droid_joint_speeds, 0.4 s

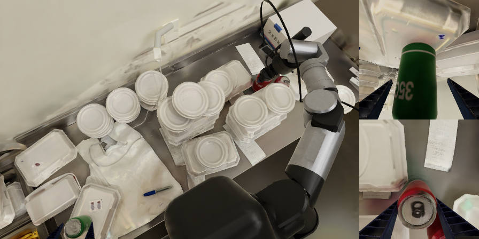R joints -67 -79 79 -37 -121 63 -122, 420 -594 99, 28 1 -96, 3 -100 0, 66. L joints 31 28 48 -132 88 76 -47, 254 361 145, 63 -34 -70, 47 89 -1, 102. Camera 140 10 1059, 29 -16 -94, -49 -87 0

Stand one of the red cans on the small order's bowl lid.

[-0.01, -0.03, 0.01, -0.05, 0.02, -0.02, 0.04, 0.48, -0.18, 0.39, 0.05, -0.06, 0.09, 0.13, -0.36, 0.00]
